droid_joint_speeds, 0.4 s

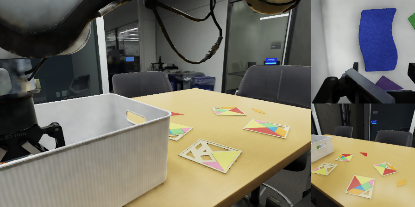R joints 26 49 45 -83 -37 117 -114, 372 615 55, 2 0 -100, 20 -98 1, 81. Camera 26 535 273, 86 -45 -26, -47 -88 -2

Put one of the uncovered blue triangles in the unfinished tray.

[0.00, 0.00, 0.00, 0.00, 0.01, 0.00, -0.01, 0.08]
